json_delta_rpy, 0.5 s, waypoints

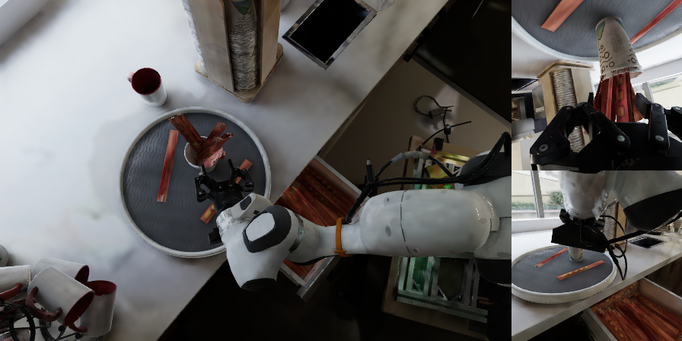R 682 49 187, 51 -74 -45, 86 47 21, 63. Camera 524 262 1131, 6 -23 -97, -97 -26 0

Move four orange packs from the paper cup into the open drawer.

{"arm": {"position": {"x": 14.1, "y": -9.5, "z": -10.9}, "rotation": {"roll": 1.0, "pitch": -0.2, "yaw": 0.8}, "grip": 0.27}}
